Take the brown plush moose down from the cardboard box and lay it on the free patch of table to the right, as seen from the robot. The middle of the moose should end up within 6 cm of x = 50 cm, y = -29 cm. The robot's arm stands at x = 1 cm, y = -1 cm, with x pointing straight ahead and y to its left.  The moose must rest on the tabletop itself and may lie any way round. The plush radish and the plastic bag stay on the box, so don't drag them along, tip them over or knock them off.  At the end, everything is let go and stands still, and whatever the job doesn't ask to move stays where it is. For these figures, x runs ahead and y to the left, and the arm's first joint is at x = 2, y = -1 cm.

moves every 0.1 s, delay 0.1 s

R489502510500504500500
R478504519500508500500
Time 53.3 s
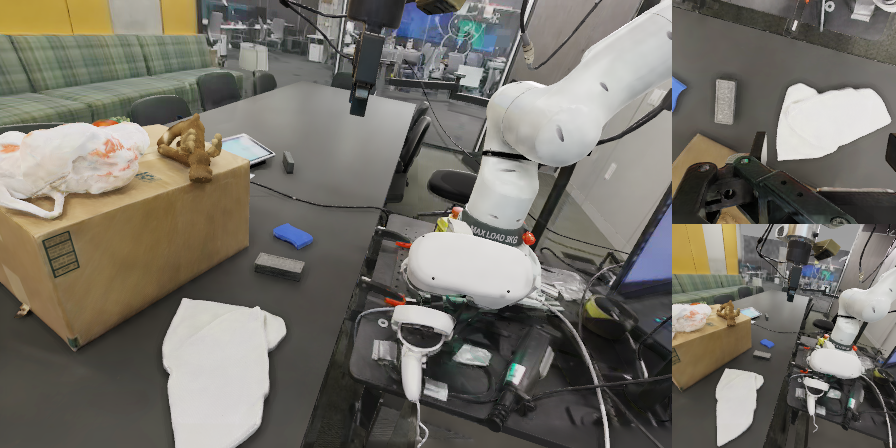C531 R513530381497600499497498400084e633452392

R462506533500514500500
R450507543500518499500
R438508552501522498500
R430509557501524498500
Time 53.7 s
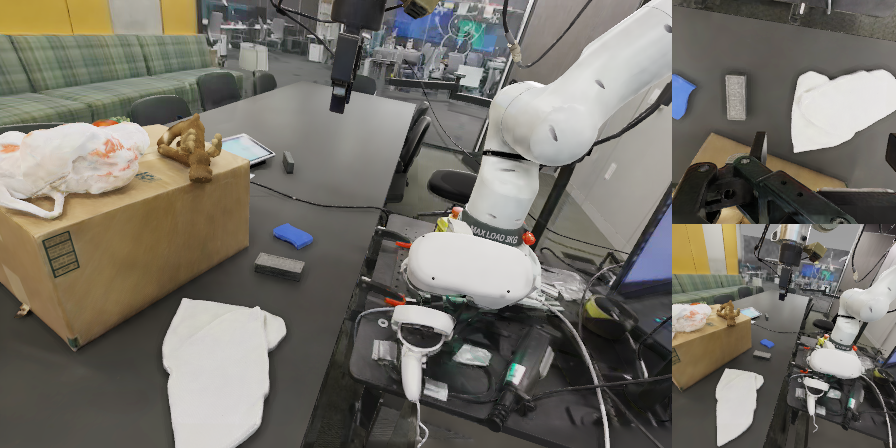C531 R505532390496600498485498401084e626449391

R425510559500525497500
R423511559500525497500
R422511560500525497500
R421511560500526498500
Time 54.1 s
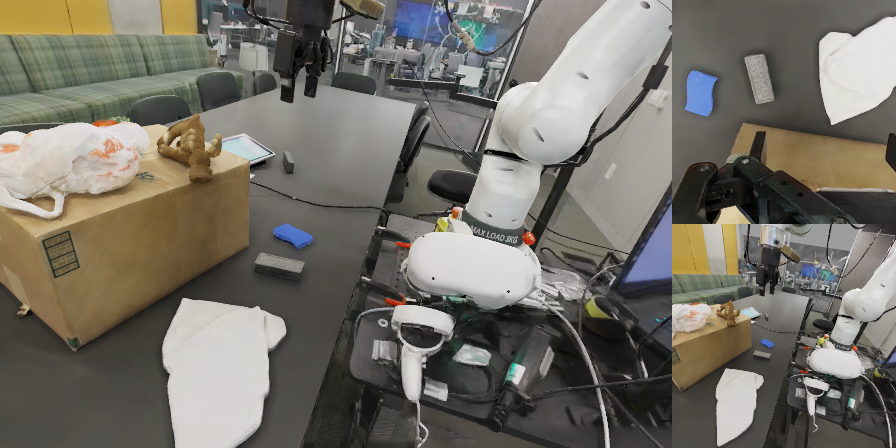C531 R484535409497600499458498409084e602443393

R421511560500526498500
R422510561501526498500
R422510561501526498500
R421510562501526498500
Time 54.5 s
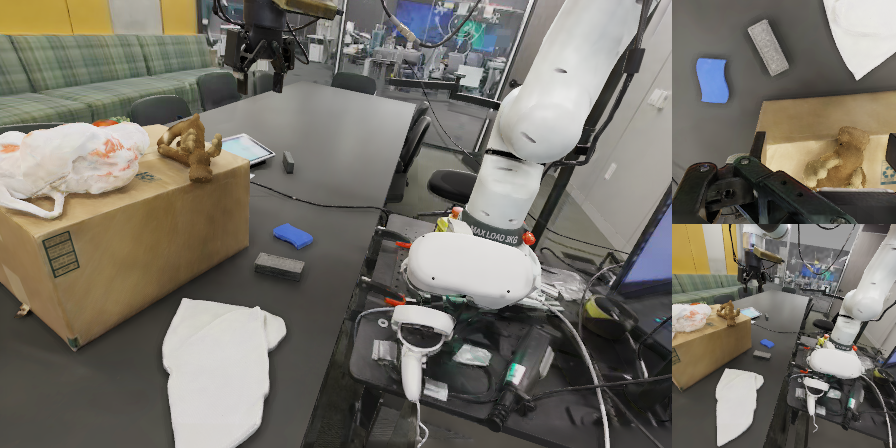C531 R467538424498600499439498421084e582442399

R422511562501526498500
R423511562500526498500
R430510557500524497500
R436508553500522497500
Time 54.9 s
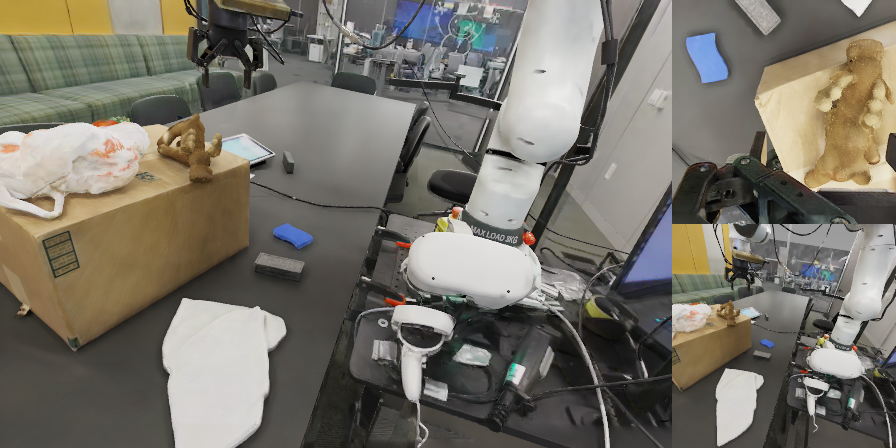C531 R446542441498600500420498440084e561449409

R447505544500518497500
R455503537501515497500
R467500528501511497500
R475499521501508498500
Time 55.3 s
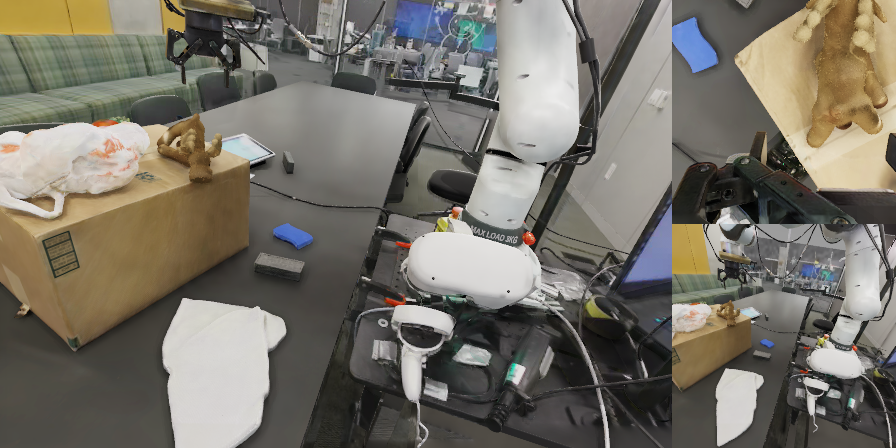C531 R432545453499600499411499454084e546458416

R485497514501505498500
R491496509501503498500
R496495507501502498500
R498495506
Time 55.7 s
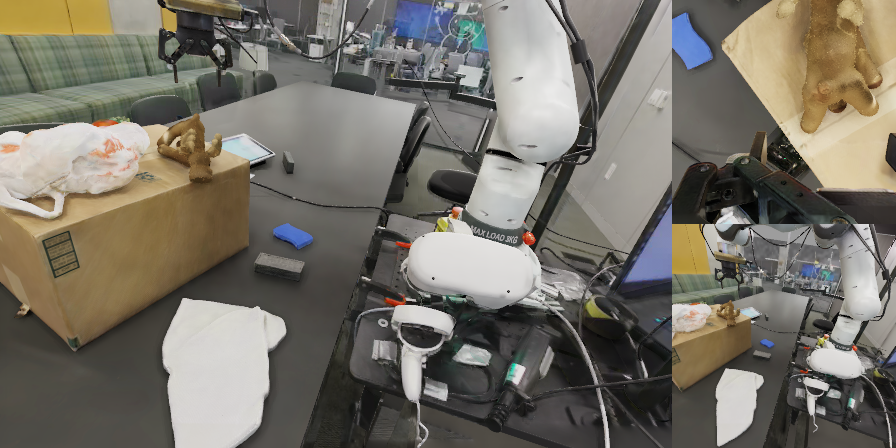C531 R427545456499600499409499458084e541463418

R499496505
R500497505
R500498504
R499499503
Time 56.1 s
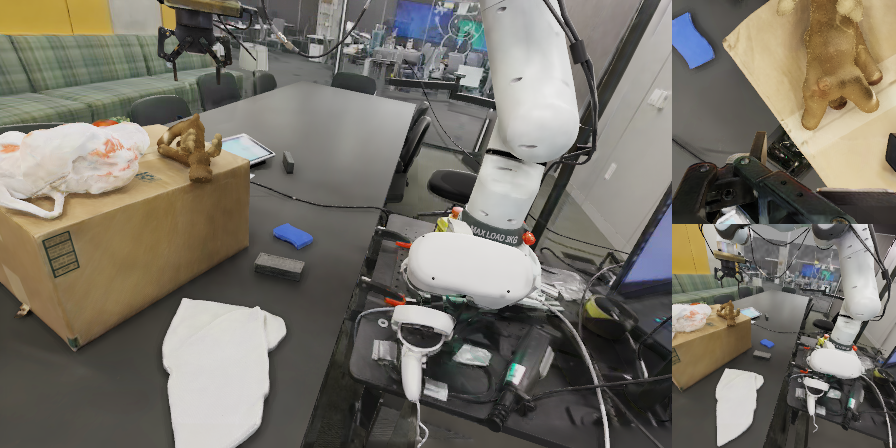C531 R427544457501600500409500459084e540464418

hold
hold
hold
hold
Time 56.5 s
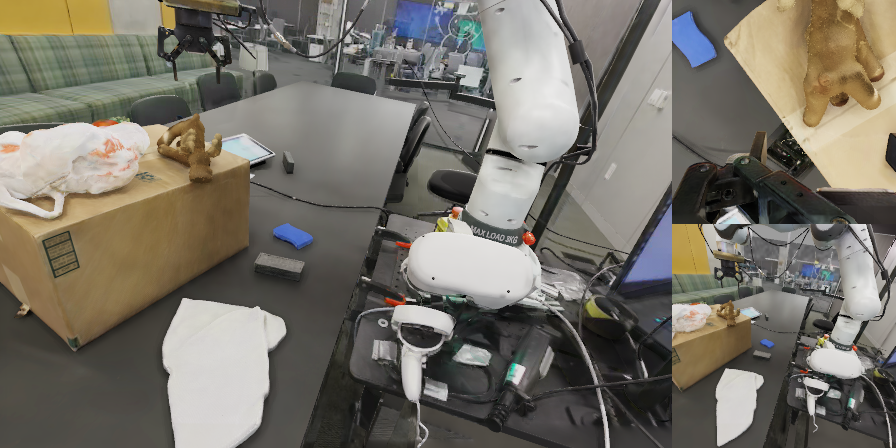C531 R427544457501600500409501459084e540465419

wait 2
R501510488
R502520478500501500500
R502524475
R502530472501502501500
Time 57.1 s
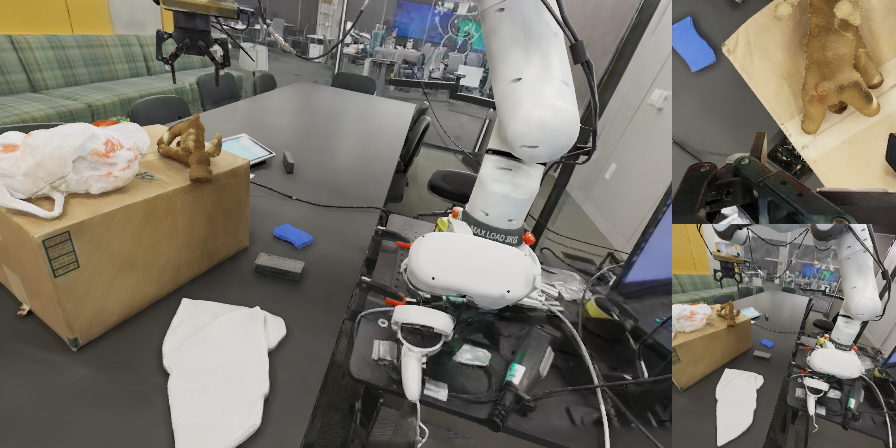C531 R427548453503600500408502460084e539465418

R502534472
R503534472501502502500
R504537478
R505536485
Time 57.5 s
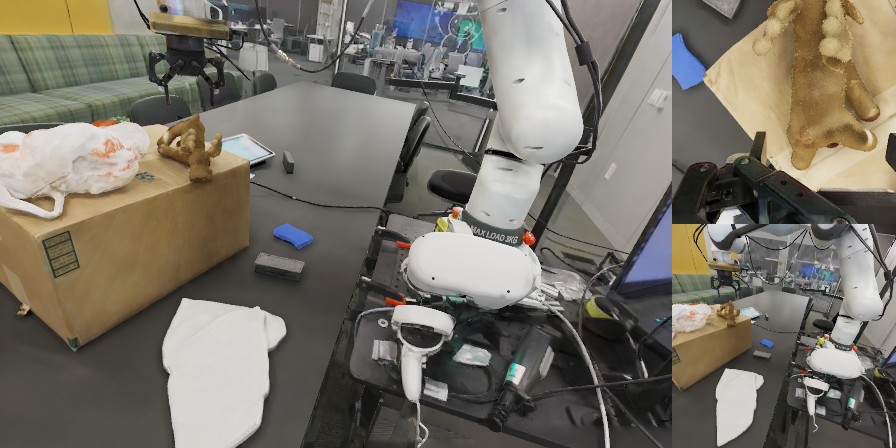C531 R427557446503600500408503461084e538465415

R504533492
R503529496
R502520497
R501517498
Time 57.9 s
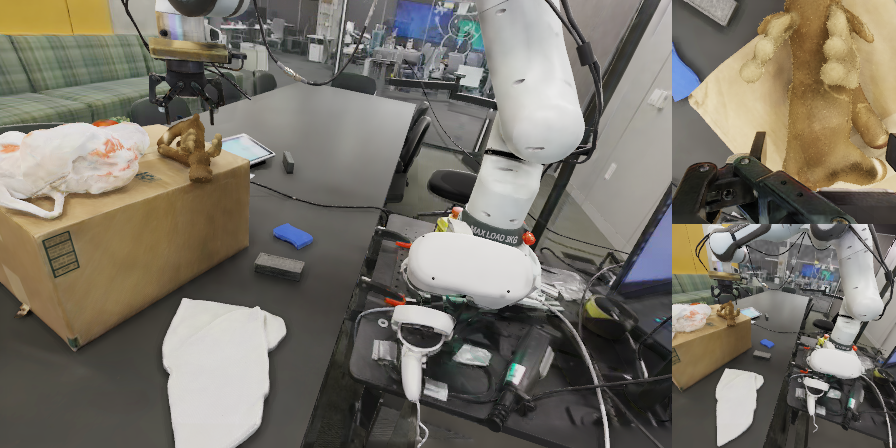C531 R428567443503600500408503462084e537466415

R501514498500500503500
R501514499
R501514499
R501513499
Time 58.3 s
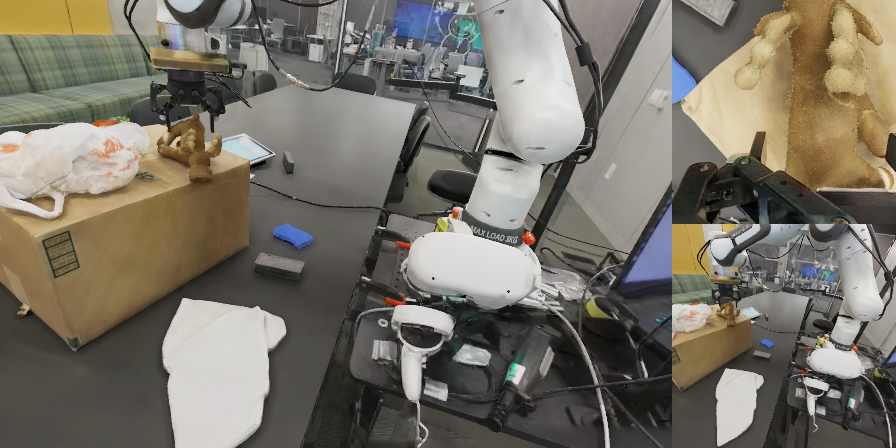C531 R428570442503600500408503462084e537466415

R501513499
R501512499
R501510499
R501507500
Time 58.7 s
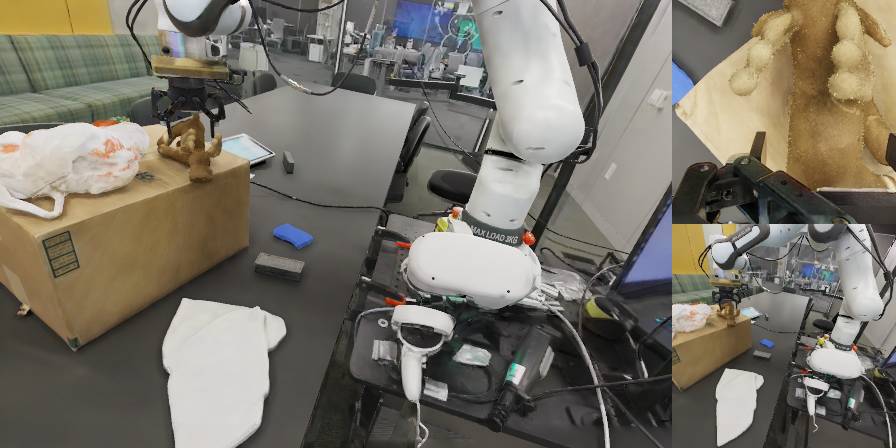C531 R428573442503600500408503462084e536467415

R500505500
R500503500
R500503500
R500503500
R500503500
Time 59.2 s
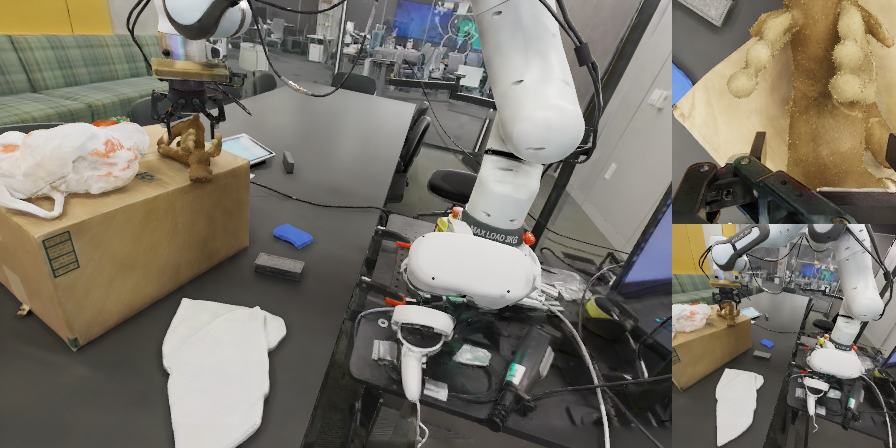C531 R428574442503600500408502462084e536467415

R502502499
R503501499
R503499499
R503497500
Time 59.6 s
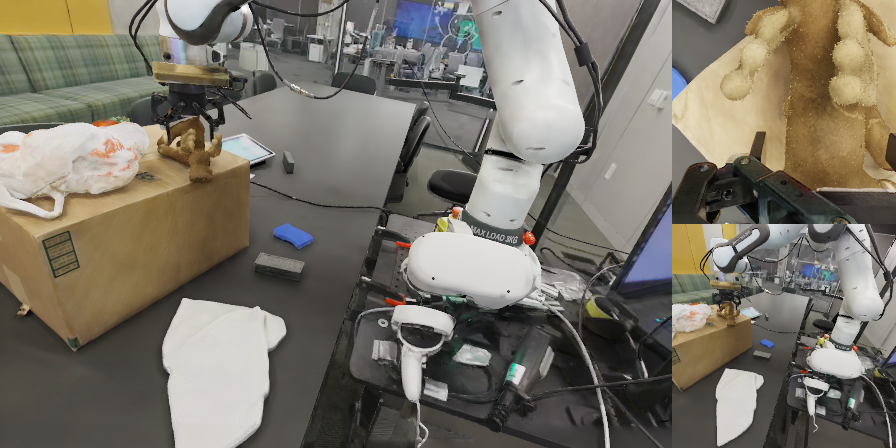C531 R427575442501600500408501462084e536467415

R503496500
R502496500
R501497499
R501499499
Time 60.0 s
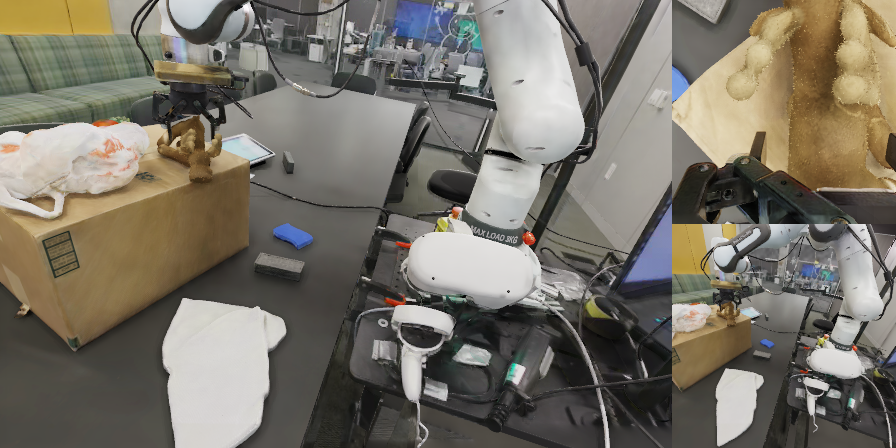C531 R428574442501600500408501462084e537466415

hold
hold
hold
hold
